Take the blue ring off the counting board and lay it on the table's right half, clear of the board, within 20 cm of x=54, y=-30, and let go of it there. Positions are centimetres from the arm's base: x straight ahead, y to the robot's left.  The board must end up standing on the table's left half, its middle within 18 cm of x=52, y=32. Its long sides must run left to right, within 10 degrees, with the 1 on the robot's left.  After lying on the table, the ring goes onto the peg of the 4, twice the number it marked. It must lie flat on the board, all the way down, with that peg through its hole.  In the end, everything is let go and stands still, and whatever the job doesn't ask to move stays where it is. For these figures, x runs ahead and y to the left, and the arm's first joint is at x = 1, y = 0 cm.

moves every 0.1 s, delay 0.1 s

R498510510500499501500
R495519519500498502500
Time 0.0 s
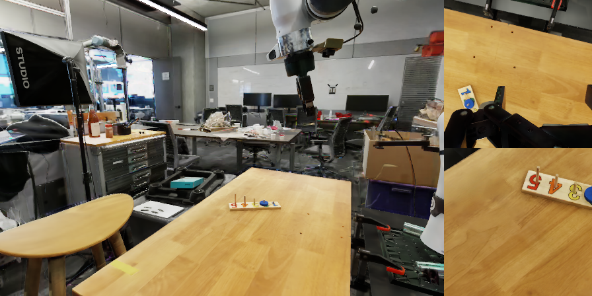C512 R564517419527596502477508403084e661439392

R493529529500497503500
R493535537500496503500
R494532536500495503500
R494532536500495503500
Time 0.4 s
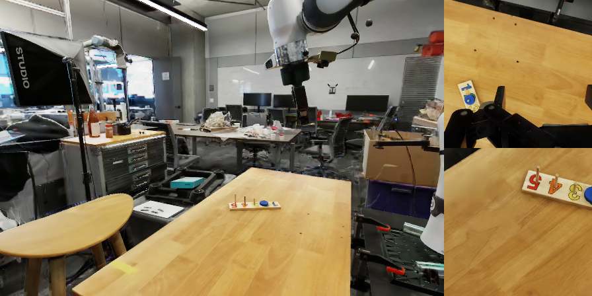C512 R561525426524597502479507403084e659439393

R494532536500494504500
R495528533501495503500
R495529535501495503500
R494531536500494504500
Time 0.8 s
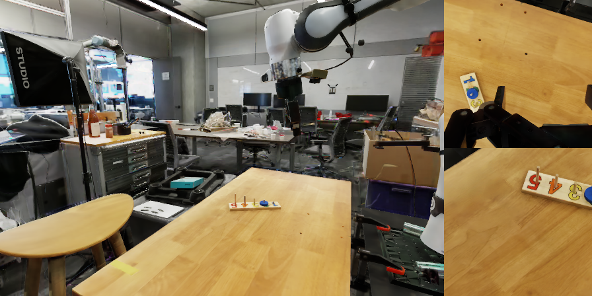C512 R559534435521598502482506402084e655439396

R494528533500494504500
R495530535500494503500
R494531536501494503500
R495528533501495503500
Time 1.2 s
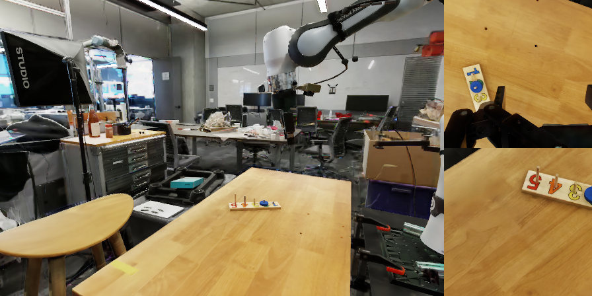C512 R556543444518598502486505401084e651439399

R494530534500495503500
R494532536500494504500
R495529534500494503500
R495530535500494503500
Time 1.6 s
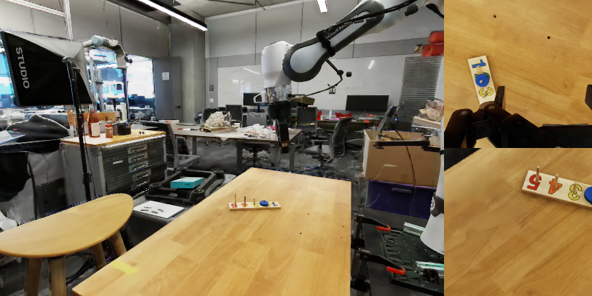C512 R554552452514599502489504401084e645440403

R494531536500494503500
R494528533501495503500
R493530535501495503500
R491531536500494503500
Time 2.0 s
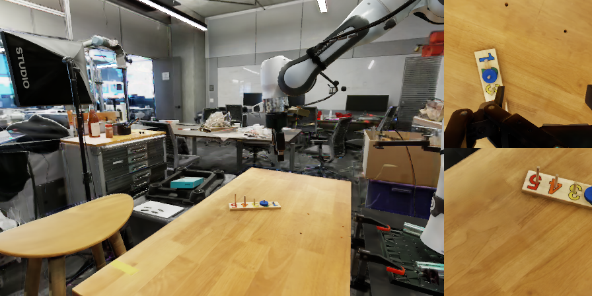C512 R553561461511599502492503400084e640442408

R492527534500494503500
R490529536500494503500
R489531536499495504500
R489529532499495504500
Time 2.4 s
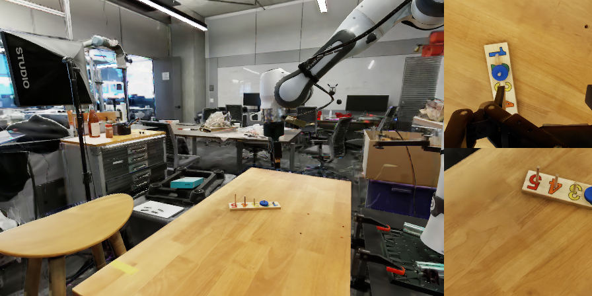C512 R551570469508600503497503400084e634445413

R489533531499495504500
R489537529498495504500
R490534526498495504500
R491534523498496504500
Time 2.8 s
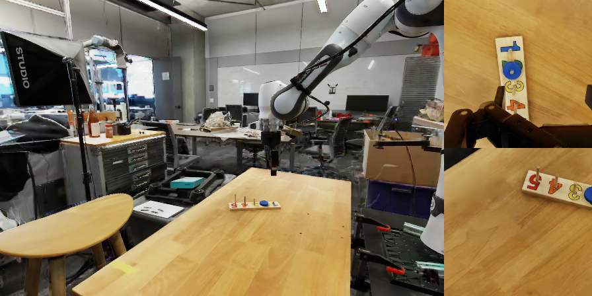C512 R549580476505600502501502400084e628449418

R491531519499496503500
R492527516499496503500
R492518512499497503500
R493515510499498503500
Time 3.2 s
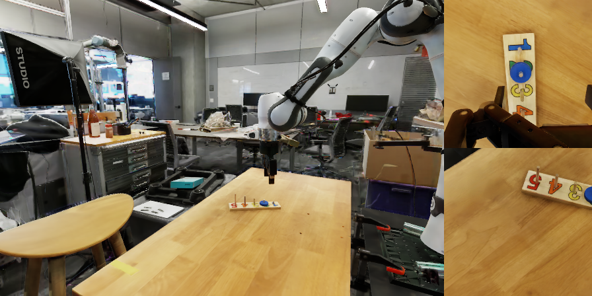C512 R548589480504600501504501400084e623453423

R494513509499498503500
R495512508499498503500
R495510507499498502500
R495510506499498502500
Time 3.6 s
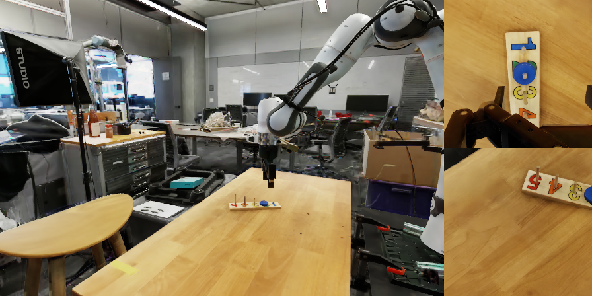C512 R548593481502600501505501400084e621455425

R495509505499498502500
R495508505499498502500
R495508505499498502500
R495508505499498503500
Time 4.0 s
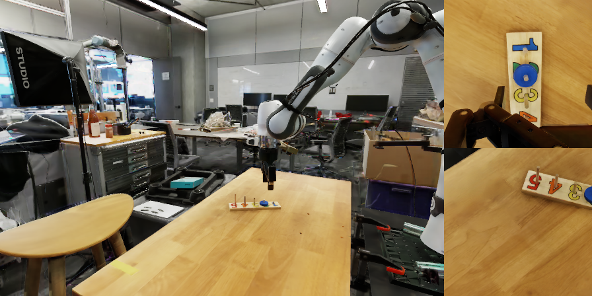C512 R548595481503600500506500400084e620456426

R495505504
R496503504
R496501503
R496500503
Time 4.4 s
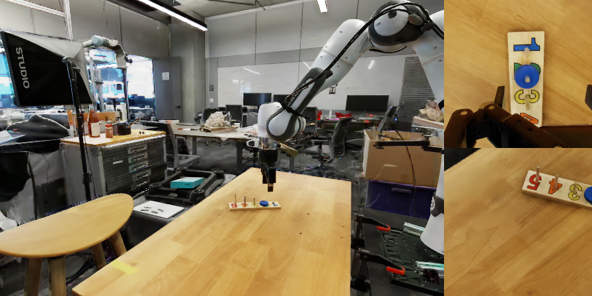C512 R548596482502600500506500400084e620456427

R496500503
R496500503
R497500503
R498501502
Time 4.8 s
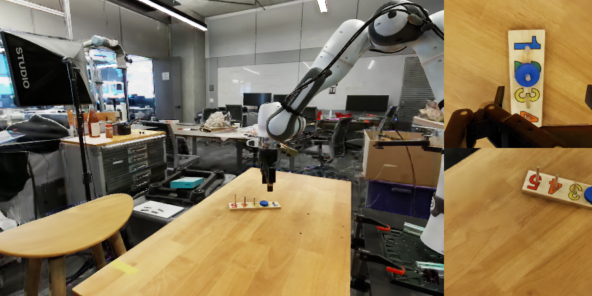C512 R547596482500600500507500400084e620456427

R498501501
hold
hold
hold
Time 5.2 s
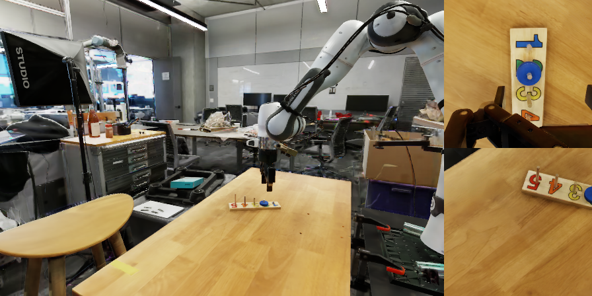C512 R547596482500600500507500400084e619457428

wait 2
R499509503
R497518505
R496527507
R496532507
R497528507500499499500
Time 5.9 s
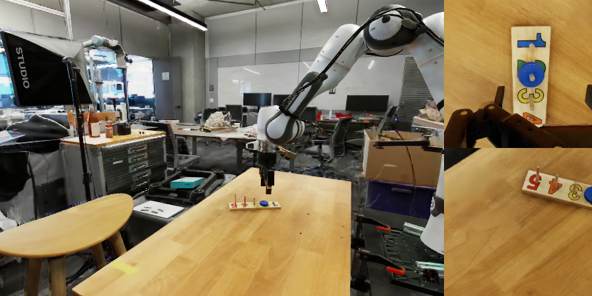C512 R546602483500600500507500400084e617460430

R497524506500499499494
R498519505501499500494
R498514504501499500495
R500512503
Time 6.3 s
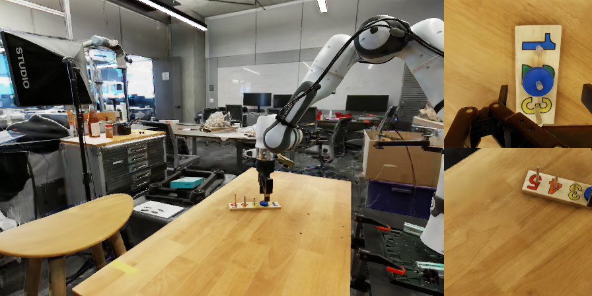C512 R545609484500600499507499400078e614464432

R500510502
R500508502
R500508502501499499491
R501507502501499499491
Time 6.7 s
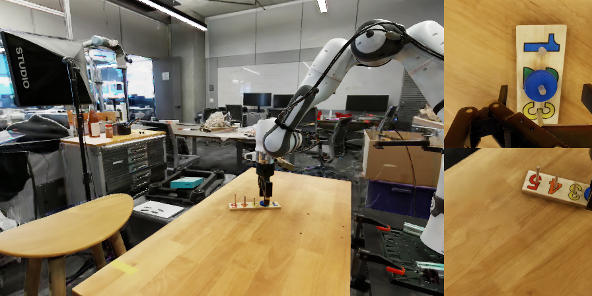C512 R545612484500600499508499400076e612466434

R501507502501499499488
R501506502
R501504502
R501502502
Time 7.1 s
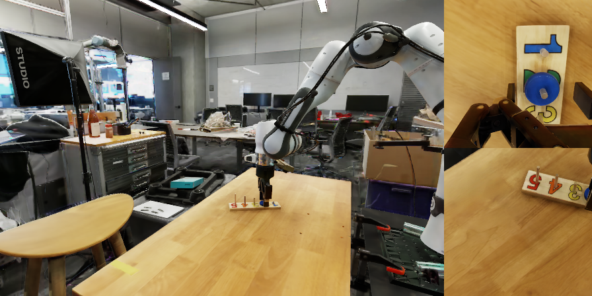C512 R545614484500600499508499400064e612467434

R501501502
R501500502
R501500502
hold
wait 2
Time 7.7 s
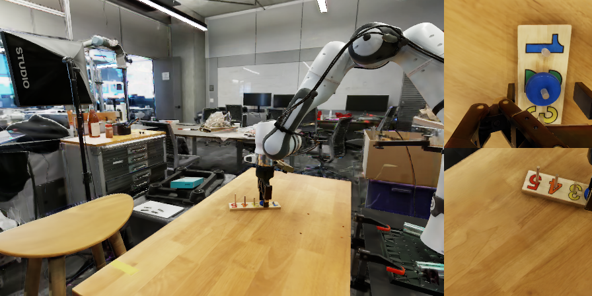C512 R545614484500600500509500400064e611467434

hold
hold
hold
hold
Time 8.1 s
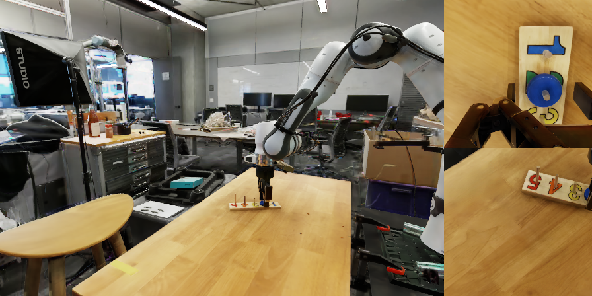C512 R545614485501600500509500400064e611467434

hold
hold
hold
R500500500500501500460
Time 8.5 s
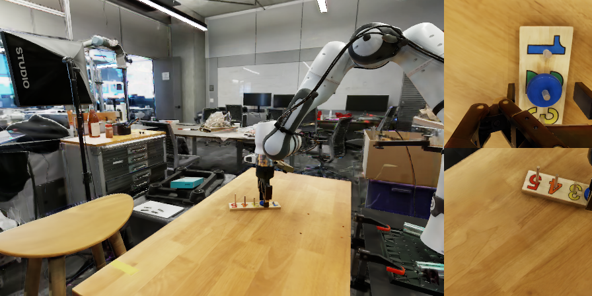C512 R545614485501600500509500400064e611467434

R500500500500501500460
R500500500500501500460
R500500499500501500460
R500500499500501500460
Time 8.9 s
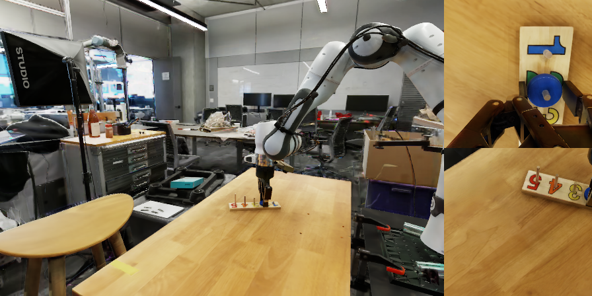C512 R545614485501600500509500400038e611467434

R500500499500501500462
R500500499500500500463
R500500500500500500462
hold
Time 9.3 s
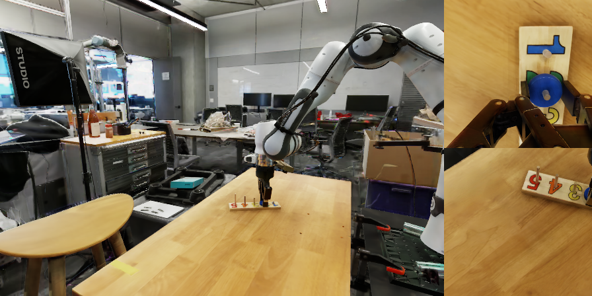C512 R545614485501600500508500400038e612467434

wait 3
R501496499
R502492498
R503486497
R505480496
R505474496
R506469495
R509461494
R510455493
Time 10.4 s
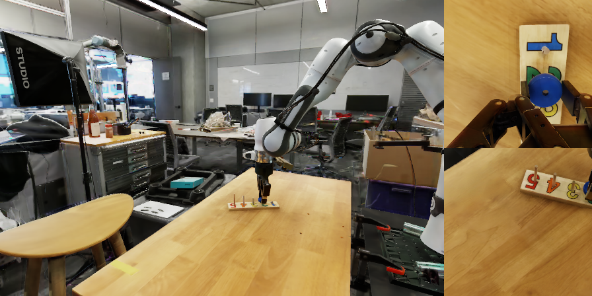C512 R544608486499600501508501400038e613464433

R514457506
R517461518
R518472518
R517486527
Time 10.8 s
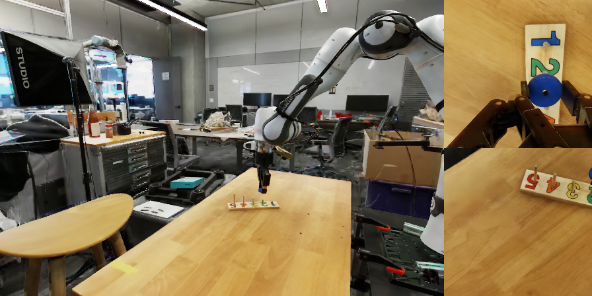C512 R545598490499600502506502400038e617461431

R515496532497497499490
R512501531497497499490
R510509535497497499490
R508515538497497499490
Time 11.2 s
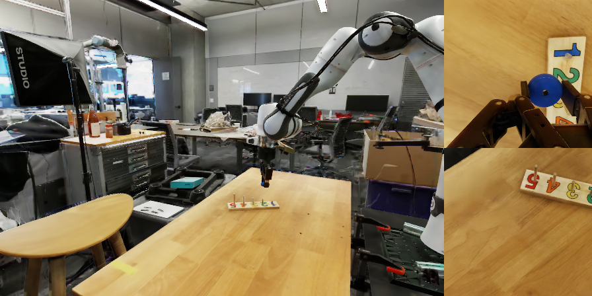C512 R549597500500600502505502400038e618462434

R505516532497497499490
R503524528497497500490
R502527522497497500490
R501526517497497500490
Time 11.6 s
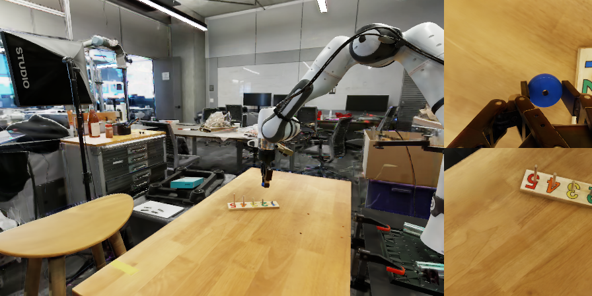C512 R551603509501600502505502400038e616467440

R499525512497497501490
R498522509498497501490
R497518507498497502490
R496515505499497502490
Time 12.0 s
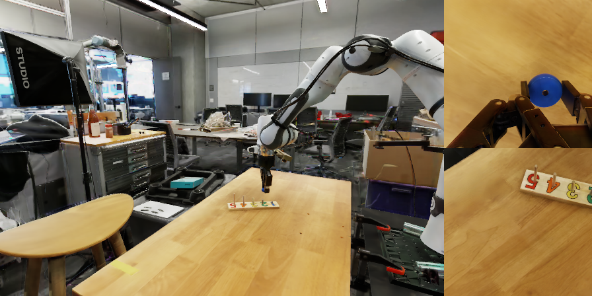C512 R551611512502600501506501400038e614472443

R497512504499497502490
R497511503499497502490
R498507502498497502490
R498506502498497502490
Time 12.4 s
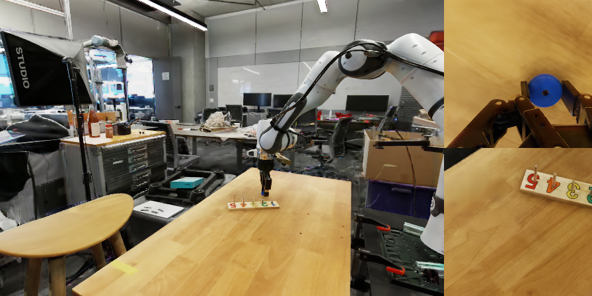C512 R551614512502600501506501400038e613475445

R498506502498498502490
R498506502499498502490
R498506501499498502490
R498504501498498502490
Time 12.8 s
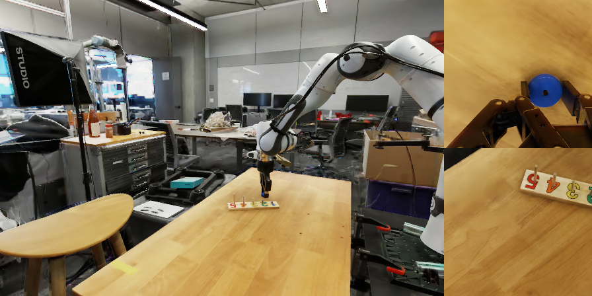C512 R551616512502600501506501400038e612476445

R498502501498498502490
R498501501498498502490
R498501501498498502490
R498501500498498502490
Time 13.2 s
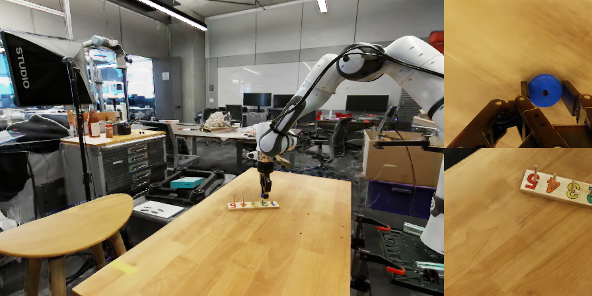C512 R551617513502600501506501400038e612476446

R498501500498498501490
R498501499
R498501498
R499501497
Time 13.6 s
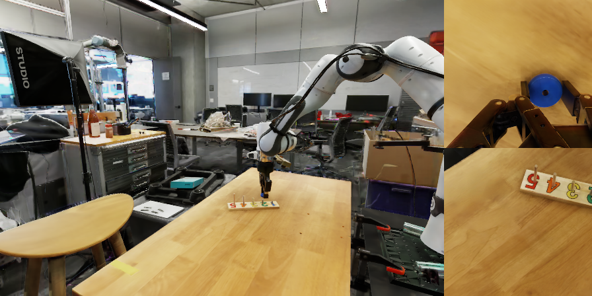C512 R551617513500600501508501400038e613477446

R500501497
R500501497
R500501497
R501501497
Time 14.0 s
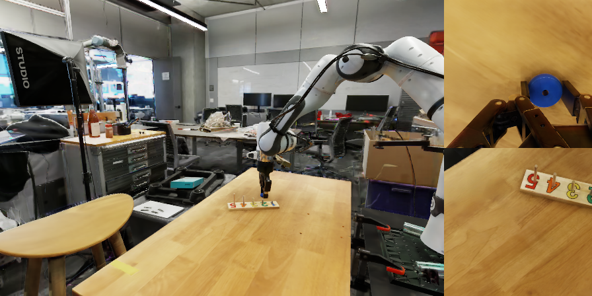C512 R550617513500600500508500400038e613477446

R501501498
R501501498
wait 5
R501501499500500500528
R501501499500500500528
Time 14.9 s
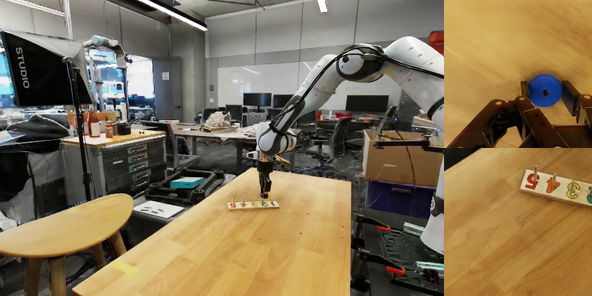C512 R550617513500600500508500400038e613477446

R501501499500500500528
R500500500500500500520
R500500500500500500511
R500498501
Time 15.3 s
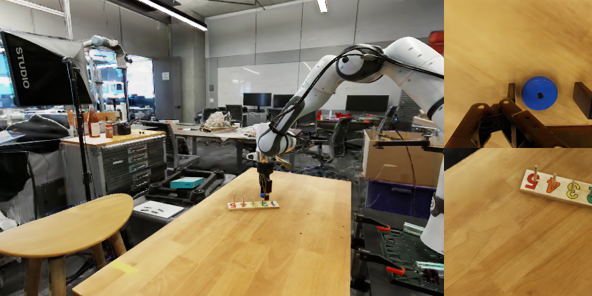C512 R551618511501600498508498400066e612477446

R499497502
R499497502
R499487502
R499477502
R499460501
R499443501
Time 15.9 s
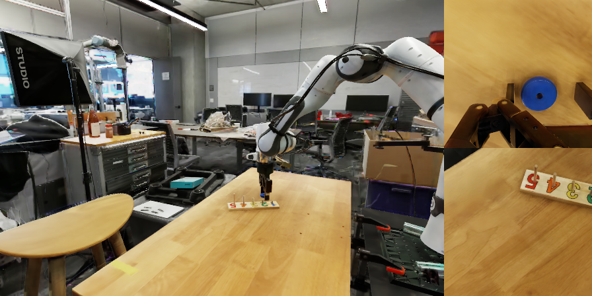C512 R551617511502600498508498400066e613476446

R494435492501500501509
R491433483501500501509
R486447470502500501514
R484462460502501500506
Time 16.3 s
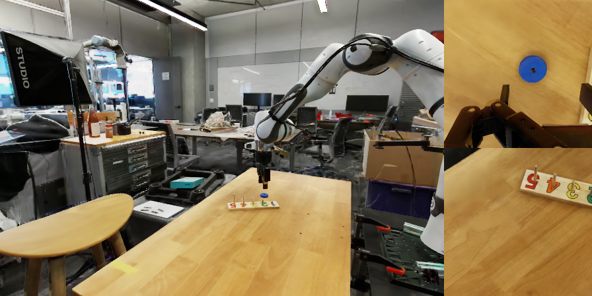C512 R547601509501600498510498401076e615470442

R488476463502502500505
R488484461502502500500
R489487465503503500500
R491487471503503500500
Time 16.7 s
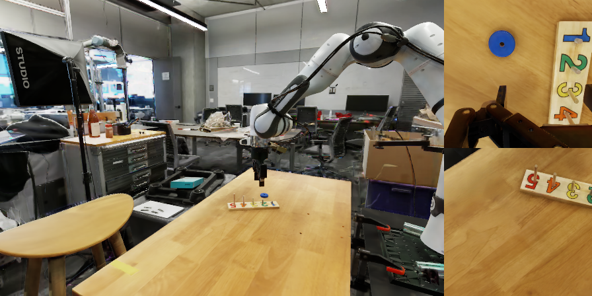C512 R541598497501600497510497401081e615465436

R491487475504503501500
R492487480504502501500
R494487484504502502500
R497487491504502502500
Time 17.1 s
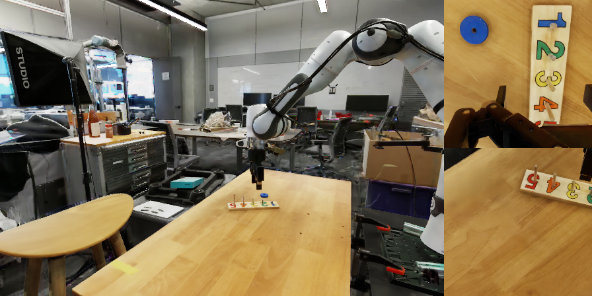C512 R537598489501600496510496401081e614464433

R498489493505502501500
R499490494505502501500
R498490494505502501500
R499490496505502501500
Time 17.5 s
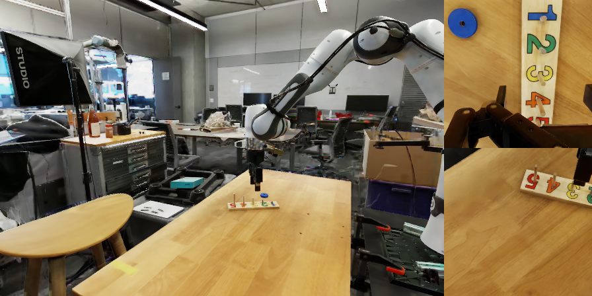C512 R535599486501600496510496401081e613464432

R500491497505502501500
R500492498505502501500
R501492499505501501500
R501493501505501501500
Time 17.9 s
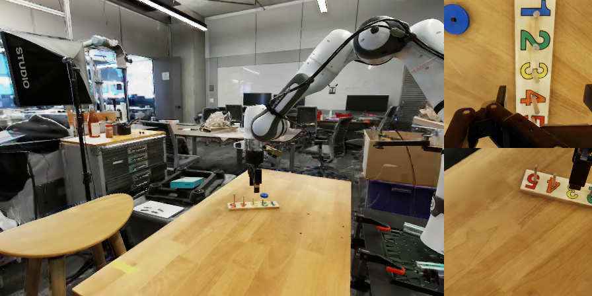C512 R534599484501600496509496400081e613464432

R501494502505501501500
R501494503505501502500
R501493504505502501500
R501493504505502501500
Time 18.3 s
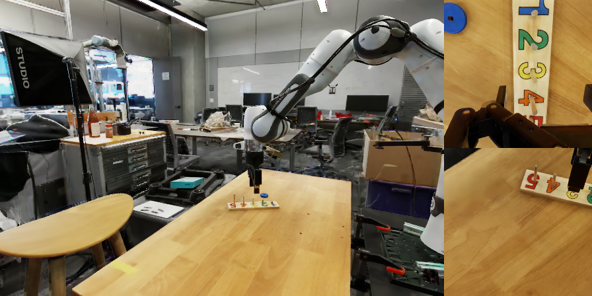C512 R534600483501600496509496400081e612464431

R501492504504501501500
R501492504504501501500
R501492504504501501500
R502492503504501501500
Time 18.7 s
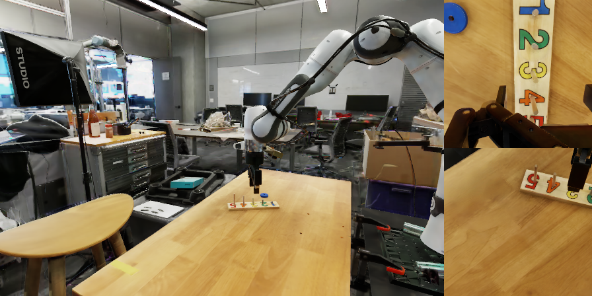C512 R534599484501600498509498400081e613464431

R503493501
R503494499
R502496499
R501498499
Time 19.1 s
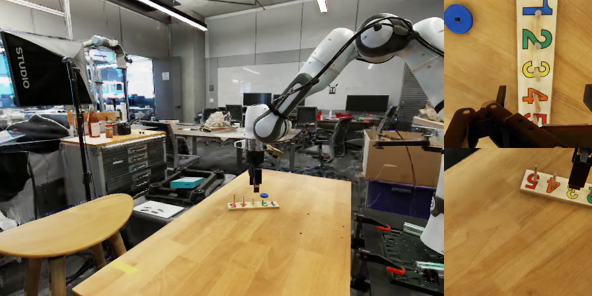C512 R534598484500600500508500400081e613463430

hold
hold
R500502501
R500501502
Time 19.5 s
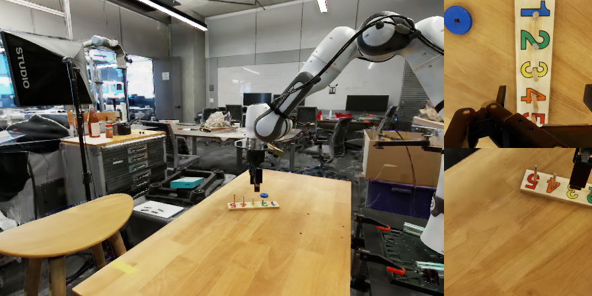C512 R535598484500600501508501400081e613463430

R499501502
R499501502
R499501502
R499501502
R499501502
R499501501
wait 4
R497511502
R495521503
R494532503
R494537503500499500500
R494534504
R494529504
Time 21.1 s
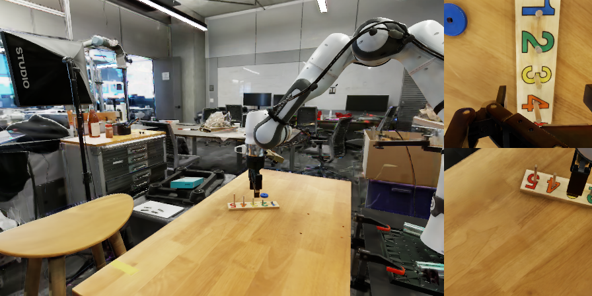C512 R534606484500600501509501400081e611466432

R495523504
R495518504
R496515504
R496513503
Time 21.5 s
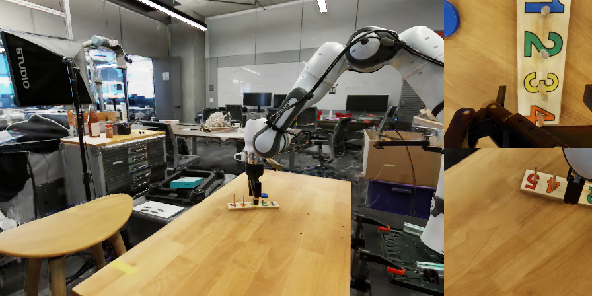C512 R534612484500600501509501400081e608470434

R497511503
R497511503
R497510502
R497510502
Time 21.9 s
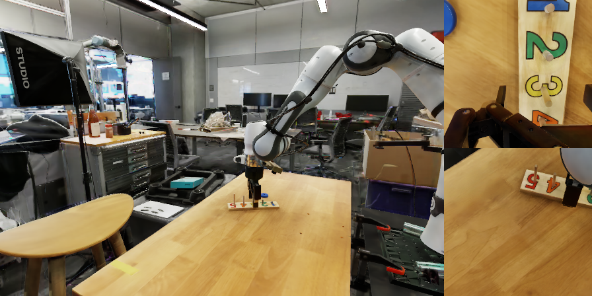C512 R534615484500600501509501400081e607472435

R497509502
R497506502
R498504503
R498503503
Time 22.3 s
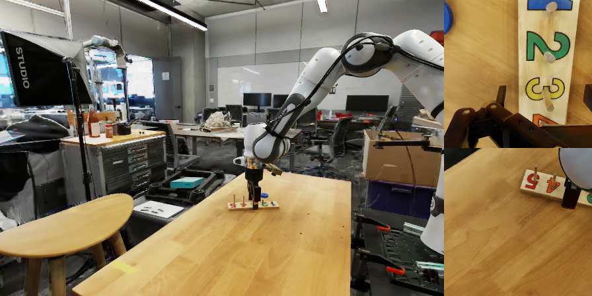C512 R534616484500600500509501400081e606473435

R498502502
R498503502
R498503502
R499502501
hold
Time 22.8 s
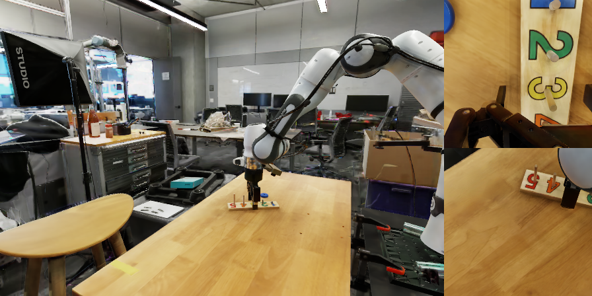C512 R533617485500600501509501400081e606474436

hold
hold
hold
R501499500500499500460
